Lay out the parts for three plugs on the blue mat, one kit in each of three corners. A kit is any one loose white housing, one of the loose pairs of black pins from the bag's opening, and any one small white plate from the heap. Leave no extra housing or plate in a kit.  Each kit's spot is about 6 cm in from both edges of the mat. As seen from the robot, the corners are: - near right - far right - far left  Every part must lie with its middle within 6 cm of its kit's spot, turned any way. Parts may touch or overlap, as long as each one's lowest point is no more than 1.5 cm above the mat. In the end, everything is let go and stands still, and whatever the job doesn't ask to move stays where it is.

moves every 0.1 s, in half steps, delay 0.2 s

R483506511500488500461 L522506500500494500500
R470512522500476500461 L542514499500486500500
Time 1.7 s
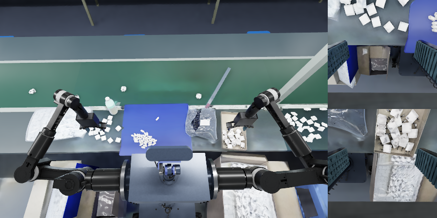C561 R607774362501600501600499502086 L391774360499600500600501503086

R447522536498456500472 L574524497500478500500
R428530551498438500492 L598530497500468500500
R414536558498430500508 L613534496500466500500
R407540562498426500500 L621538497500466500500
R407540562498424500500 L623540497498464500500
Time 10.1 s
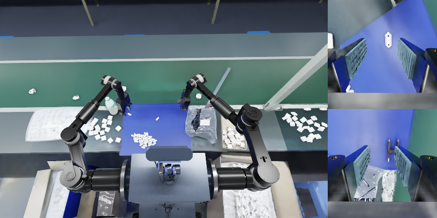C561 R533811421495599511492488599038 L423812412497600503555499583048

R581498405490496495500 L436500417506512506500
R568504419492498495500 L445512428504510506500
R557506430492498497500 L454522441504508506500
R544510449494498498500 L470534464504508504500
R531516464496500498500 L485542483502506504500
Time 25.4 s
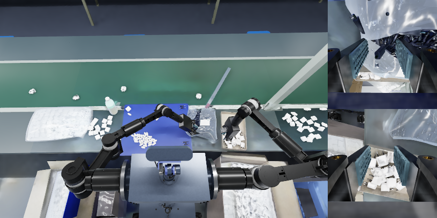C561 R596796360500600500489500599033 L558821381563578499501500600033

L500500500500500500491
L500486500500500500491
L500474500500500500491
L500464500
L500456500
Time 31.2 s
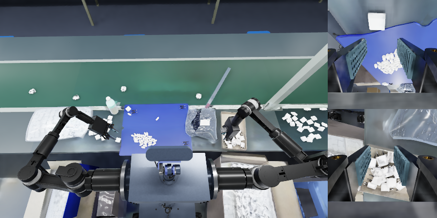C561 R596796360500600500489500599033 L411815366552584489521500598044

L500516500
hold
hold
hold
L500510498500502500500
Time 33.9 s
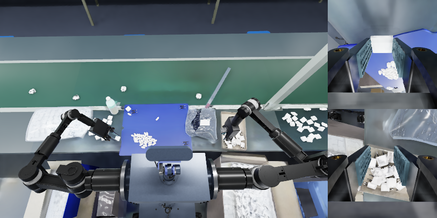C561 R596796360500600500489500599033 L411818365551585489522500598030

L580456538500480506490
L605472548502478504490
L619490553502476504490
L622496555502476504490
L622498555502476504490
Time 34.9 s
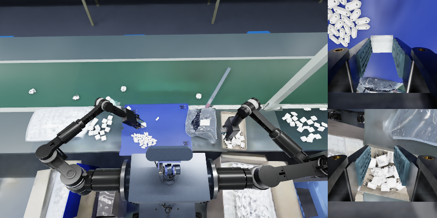C561 R596796360500600500489500599033 L464809390545589510474502597030

L627500553504476498490
L625498551502476498490
L625498551502476498490
L627500551504476498490
L627500551504476498490
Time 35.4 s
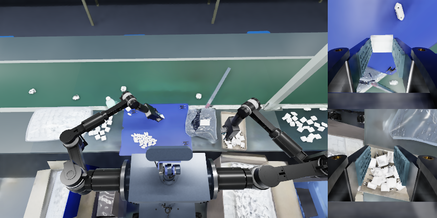C561 R596796360500600500489500599033 L497809406541588523450501586030

L617508544504478496490
L607516540504480496490
L582536530502482496490
L561550522502484496490
L535552509500488496490
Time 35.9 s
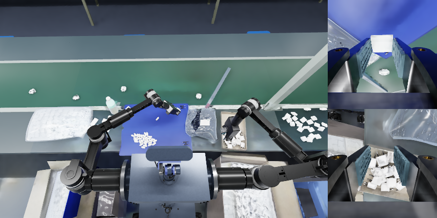C561 R596796360500600500489500599033 L526813419538585535432500574030

L516548499500492498490
L504536498500496500514
L500522498500500500514
L500510500500500500512
L500504500500500500505
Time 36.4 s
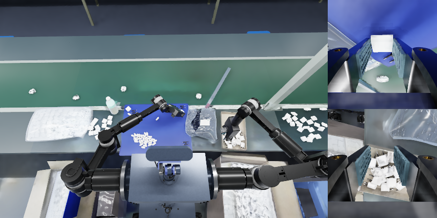C561 R596796360500600500489500599033 L529824420536585538427500568038

hold
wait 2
L498478500498496498500
L498456498494492498500
L473442486486478495485
L446438476478464494485
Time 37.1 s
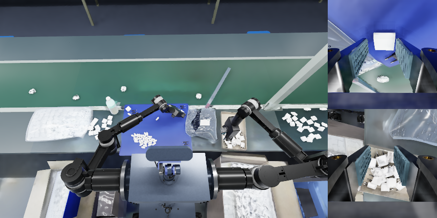C561 R596796360500600500489500599033 L530820419536585537426502567041

L412458464472456494489
L389476454470448492500
L379490449470444494500
L375498447470444496500
L377500447474444498500
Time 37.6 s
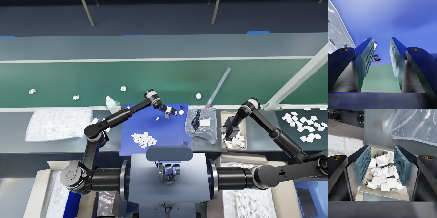C561 R596796360500600500489500599033 L507810408527592529405521523023

L377500449474444498500
L378500445476444500500
L378500445476442500500
L377500447478440502500
L379500447480440505500
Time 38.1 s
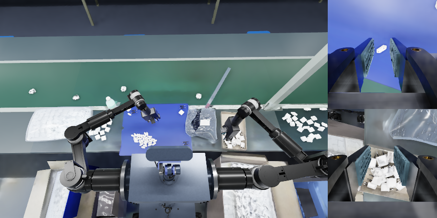C561 R596796360500600500489500599033 L475810392517597516409521465023

L379502447482440505500
L382504445481440507500
L395514452485446507500
L409526459487452507500
L438542474489462507500
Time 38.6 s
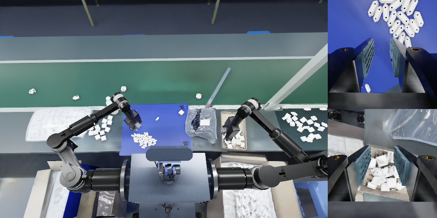C561 R596796360500600500489500599033 L443811379505600505443507418023

L467550486494472506500
L488540493498486502500
L498528498498494500500
L500514500
hold
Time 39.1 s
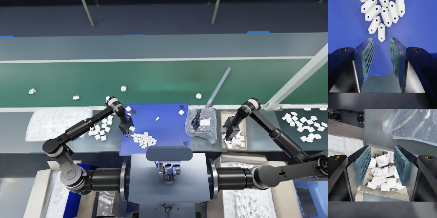C561 R596796360500600500489500599033 L434822374500600500463500407023

hold
hold
L500508502
L500516502
L500518502
L500518502
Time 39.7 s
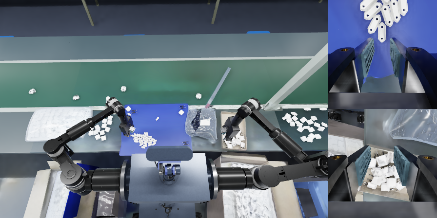C561 R596796360500600500489500599033 L434824374500600500463500407023

L500514500
L500510498
L500508500
L500508500
L500506500500502500484
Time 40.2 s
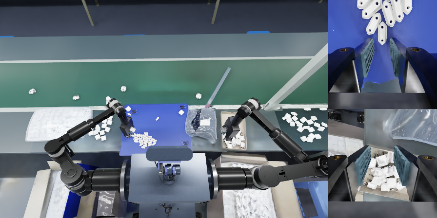C561 R596796360500600500489500599033 L434827375500600500464500407023

L500502500500502500484
L500500500500500500489
hold
L500492500
L500482500
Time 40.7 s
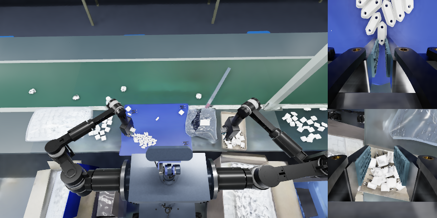C561 R596796360500600500489500599033 L434828375500600500463500407009

L500474500
L500470500
L500484500
hold
hold
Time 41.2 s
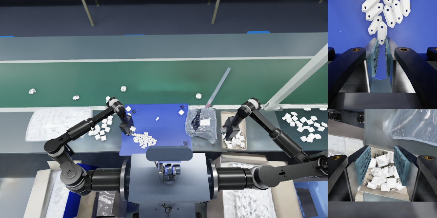C561 R596796360500600500489500599033 L435823375501600500462500407009

hold
L502480500
L506460498
L536450495502504500500
L565446491502506498500
L595462483502506498500
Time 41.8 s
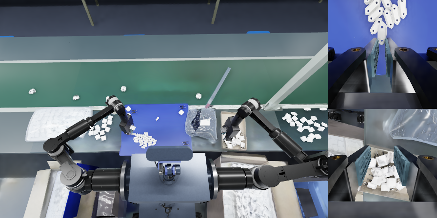C561 R596796360500600500489500599033 L436816374500600500462500407009

L616480480502506498500
L622492479502508496500
L624498477502510496500
L622498477500508498500
L624500475500508498500
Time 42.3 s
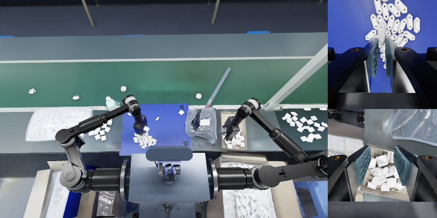C561 R596796360500600500489500599033 L466810369503600502457503410009

L624500475502508498500
L626500477502508498500
L620502478502506498500
L620504474502506498500
L606518477502508498500
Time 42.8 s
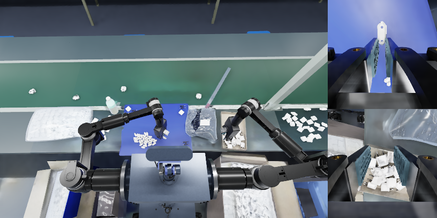C561 R596796360500600500489500599033 L499810364505600503452505412009

L592532480502506498500
L567544485500504498500
L543554487500504498500
L521552493
L506544496500504498500
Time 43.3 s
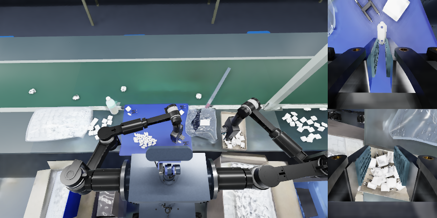C561 R596796360500600500489500599033 L520820360507600504449507415009

L502530498500502500516
L500520500500500500516
L500510498500500500513
hold
hold
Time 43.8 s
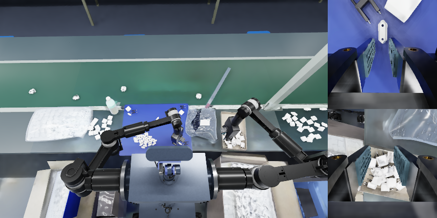C561 R596796360500600500489500599033 L520827360507600505448508415023

hold
L500478500
L498456500500502500500
L477440506500508502500
L459432511500510502500
L426446519500510502500
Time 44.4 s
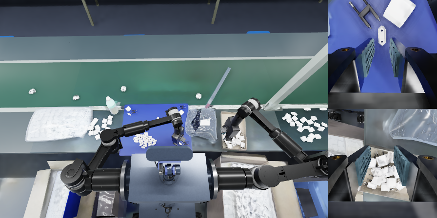C561 R596796360500600500489500599033 L520819359507600504445507417023

L396464527500512504500
L379482532500512504500
L375494531500512502500
L373500531498512502500
L375500531498512504500
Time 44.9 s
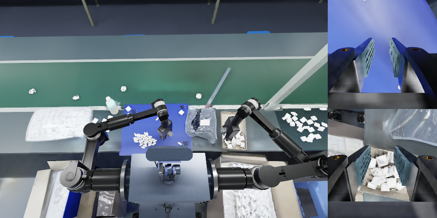C561 R596796360500600500489500599033 L493811366505600503435506424023

L373500533500512504500
L375500531500512504500
L376502529498510504500
L378506527498512502500
L392518526498510502500
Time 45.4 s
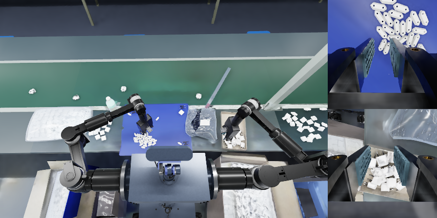C561 R596796360500600500489500599033 L460811374502600501425502434023

L410528522500508502500
L443540512500506502500
L472548506498504502500
L490538503
L498528500
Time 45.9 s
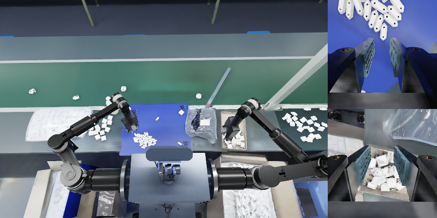C561 R596796360500600500489500599033 L440819378500600500419500441023

L500514500
hold
hold
hold
L502506502500504500500
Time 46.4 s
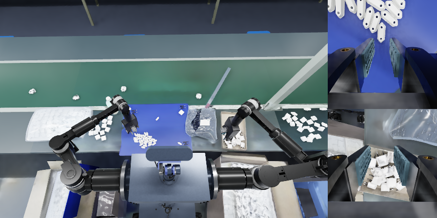C561 R596796360500600500489500599033 L440823378500600499419500441023

L502514502500510500500
L502518502500508500500
L502518502500504500500
L502512500
L500508500
L500506500
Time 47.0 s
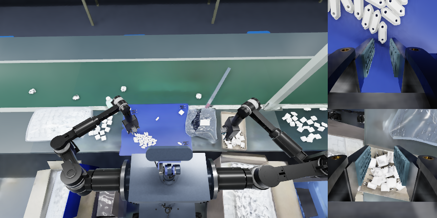C561 R596796360500600500489500599033 L440826378500600499416500445023

L500506500
L500506500500500500485
L500504500500500500485
L500502500500500500489
hold
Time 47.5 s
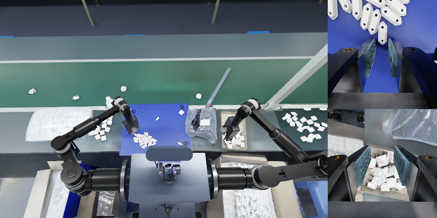C561 R596796360500600500489500599033 L440828379500600499416500445009

L500490500
L500482500
L500476500
L500470500
L500482502
L500496500
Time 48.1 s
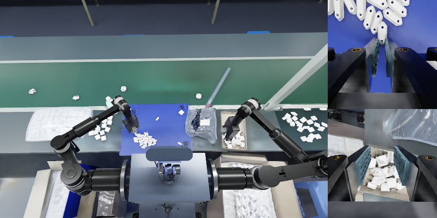C561 R596796360500600500489500599033 L441823379500600500416500446009

hold
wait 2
L502478502502500498500
L506458504504498496500
L531448522508494495500
L553444538511492493500
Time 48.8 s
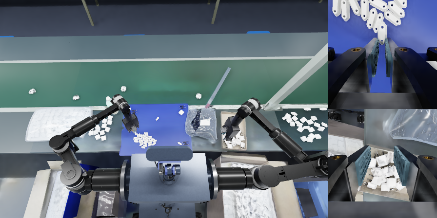C561 R596796360500600500489500599033 L442818379502600501416502446009

L580460554511490491500
L600478565513488489500
L608490566513490487500
L605496568513490487500
L605500568513490487500
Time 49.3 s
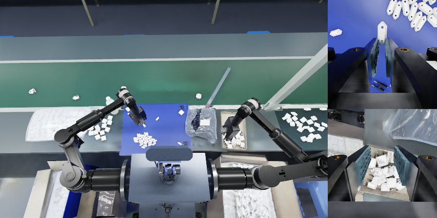C561 R596796360500600500489500599033 L462810394510599512424516437009

L607498568513490487500
L607500568511490487500
L608500566511492487500
L608500566511490485500
L606502564511490485500
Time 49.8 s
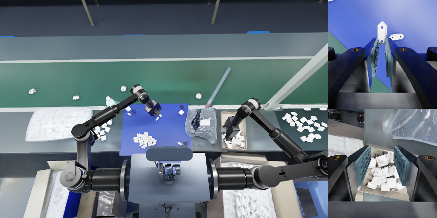C561 R596796360500600500489500599033 L490809413520595525433532433009

L596510557509492487500
L587518552509492489500
L565532539507492490500
L550546524507494490500
L527546512505496492500
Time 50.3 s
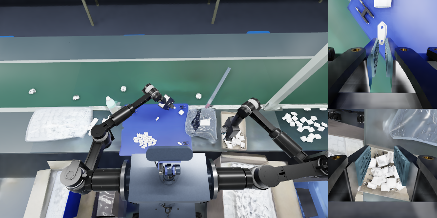C561 R596796360500600500489500599033 L514813429529589536445546430009

L508544505
L502532500502500498516
L500520500502500498516
L500510500500500500513
hold
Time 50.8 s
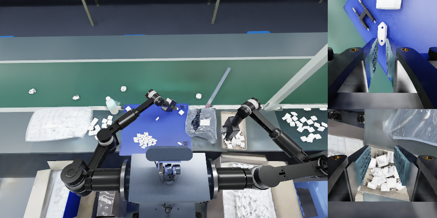C561 R596796360500600500489500599033 L518823430532587539447550431020

hold
hold
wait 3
L498480500
L500460500
L498438502500498500539
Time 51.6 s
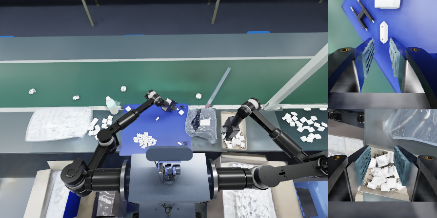C561 R596796360500600500489500599033 L518822430531587539447550431023

L498426502500498500539
L500434504500500500528
L500444502500500500509
L500460500
L500474500
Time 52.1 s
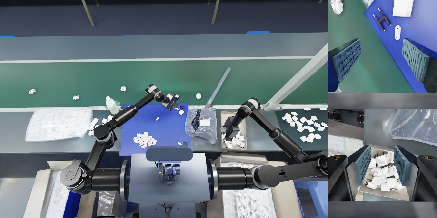C561 R596796360500600500489500599033 L518806430532587539448550431060

L500488500
hold
hold
hold
hold
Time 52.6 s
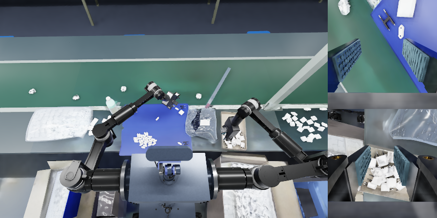C561 R596796360500600500489500599033 L518802430532587539448550431060

hold
hold
hold
hold
hold
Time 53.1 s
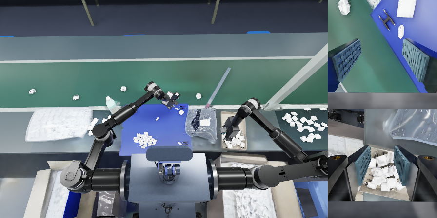C561 R596796360500600500489500599033 L518802430532587539448550431060

hold
hold
hold
hold
hold
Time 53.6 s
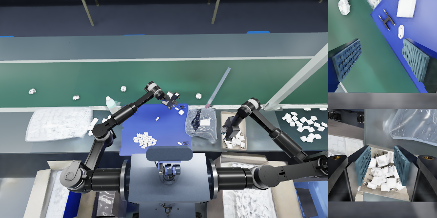C561 R596796360500600500489500599033 L518802430532587539448550431060

done
